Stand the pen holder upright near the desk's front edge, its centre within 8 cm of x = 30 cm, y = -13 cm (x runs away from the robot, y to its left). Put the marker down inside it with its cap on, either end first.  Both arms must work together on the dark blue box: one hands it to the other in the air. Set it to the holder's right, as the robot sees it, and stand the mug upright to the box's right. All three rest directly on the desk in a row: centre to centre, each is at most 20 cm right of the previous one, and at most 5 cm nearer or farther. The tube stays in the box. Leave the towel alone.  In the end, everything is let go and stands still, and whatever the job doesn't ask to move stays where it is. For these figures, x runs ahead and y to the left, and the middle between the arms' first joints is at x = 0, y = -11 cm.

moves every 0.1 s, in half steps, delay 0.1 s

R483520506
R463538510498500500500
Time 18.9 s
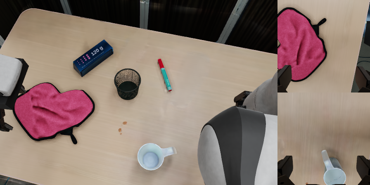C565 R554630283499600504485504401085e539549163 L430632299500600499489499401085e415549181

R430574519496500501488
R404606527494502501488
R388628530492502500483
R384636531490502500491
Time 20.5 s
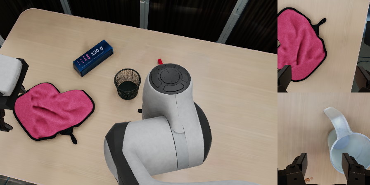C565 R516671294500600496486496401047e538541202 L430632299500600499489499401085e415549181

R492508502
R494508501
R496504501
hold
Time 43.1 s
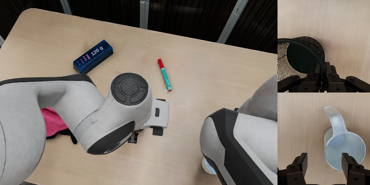C565 R566667288499600496485496401047e543540193 L500681304502600509489509401005e436544237

L487470478
L487480476
L489482476
L490482482
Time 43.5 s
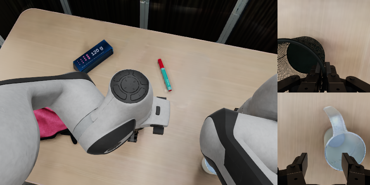C565 R566667288499600496485496401047e543540193 L500678303501600508488508401005e435543234

L489484488
L490488494
L491496498
L496500501
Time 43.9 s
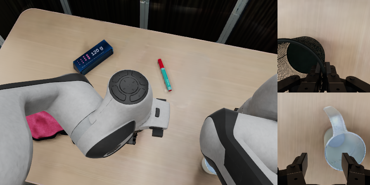C565 R566667288499600496485496401047e543540193 L499675302501600508487508401005e434543231

hold
L502504502
L504504501
L504504501
L504504501
L504504501
L504504501
L504504501
L504504501
L505504503
L505502503
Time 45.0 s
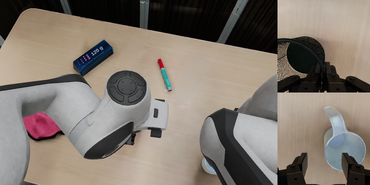C565 R566667288499600496485496401047e543540193 L499676301500600508487508401005e434542230

L505502503
L505500505
L505498505
L505498505
L503498503
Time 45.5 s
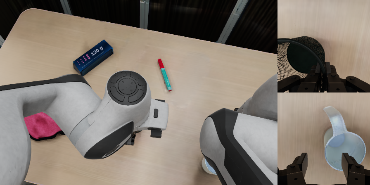C565 R566667288499600496485496401047e543540193 L499676301500600508487508401005e434542230

hold
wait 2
L498500470
L495500438
L490514398
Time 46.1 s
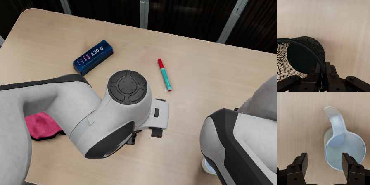C565 R566667288499600496485496401047e543540193 L499676301501600507488507401005e434542230

L482522369
L475540385
L473554414506498501496
L473550451506498501496
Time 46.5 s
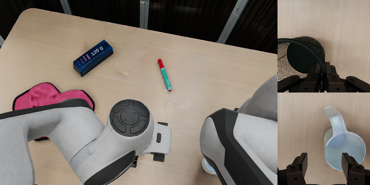C565 R566667288499600496485496401047e543540193 L500681286502600506487506401005e434542226

L476544476506498501496
L484530491
L487520497
L489512498
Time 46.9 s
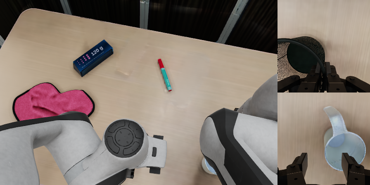C565 R566667288499600496485496401047e543540193 L499687281502600507487507401005e435542227

L487510497
L487510495501500504540
L487512495501500504540
L487510495501500504540
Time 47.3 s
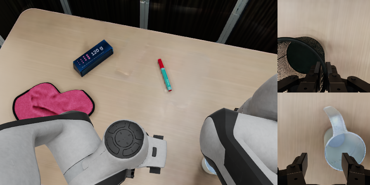C565 R566667288499600496485496401047e543540193 L499687282502600508488508401011e435542228

L491506496500500502531
L496466499500500500523
L500430500502500500514
L490386519500496500508
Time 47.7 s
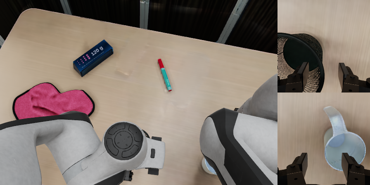C565 R566667288499600496485496401047e543540193 L497688281501600508488508401044e435542227

L479350533500492502500
L458374572500482502507
L439414605498472500505
L425466627494464499508
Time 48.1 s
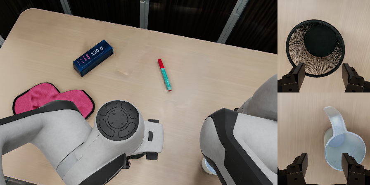C565 R566667288499600496485496401047e543540193 L494673290500600510496510401052e430541218

L418502641487462499505
L420520650488462501510
L427528655486460501505
L434528658487460499509
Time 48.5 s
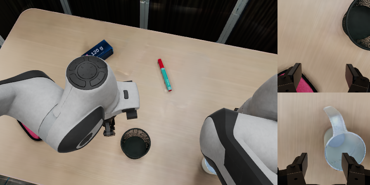C565 R566667288499600496485496401047e543540193 L479671310499600509517509402061e429541224

L438528659487458499505
L439526661487458499508
L437526663488458501505
L437524665488458501508
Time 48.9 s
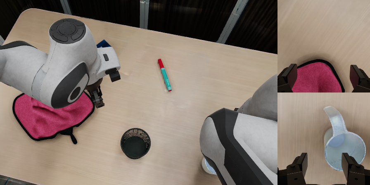C565 R566667288499600496485496401047e543540193 L467676333500600506539506408072e429545242

L436524667490458500505
L437524665489458498508
L439522661489460498500
L455518633491468498506
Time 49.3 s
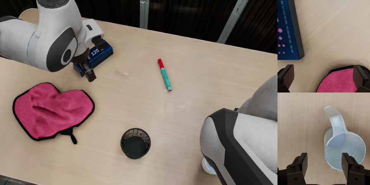C565 R566667288499600496485496401047e543540193 L455680356499600503558503419081e428552259

L472512606491474498500
L496502566493484497500
L512492538493492497500
L518486519493496497500
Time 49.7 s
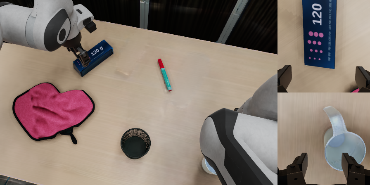C565 R566667288499600496485496401047e543540193 L447684370499600502568502427084e426560270

L518482508495498497500
L518480506
L517480504
L517482502
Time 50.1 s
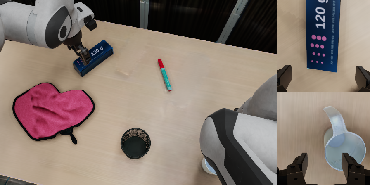C565 R566667288499600496485496401047e543540193 L448683372500600501569501428084e427561271

L513488501
L504496499
hold
L494502499
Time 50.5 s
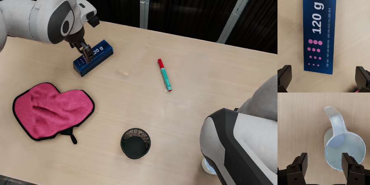C565 R566667288499600496485496401047e543540193 L450682372500600500570500428084e427561271

L494502499
hold
hold
hold
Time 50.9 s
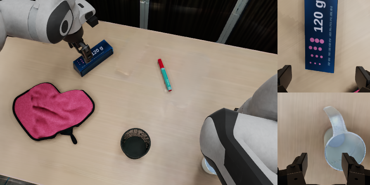C565 R566667288499600496485496401047e543540193 L449682372500600500569500428084e427561271

hold
L504524507
L503544516500502502500
L504576518
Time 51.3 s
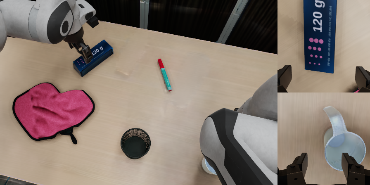C565 R566667288499600496485496401047e543540193 L450683372500600499569499428084e428562272

L504602520
L502604520
L500596520
L498568521
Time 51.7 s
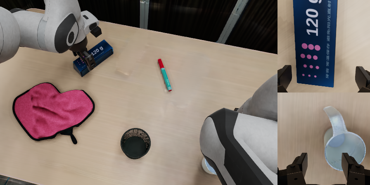C565 R566667288499600496485496401047e543540193 L450696371500600497569498428084e429567277

L499544523
L499520523506502501500
L501506522506502501500
L500500520506502501500
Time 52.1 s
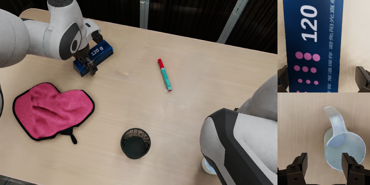C565 R566667288499600496485496401047e543540193 L450704372500600497569497428084e429571281

L500500518506502501500
L499502515506500501460
L499502515506500501460
L499504513504500501460
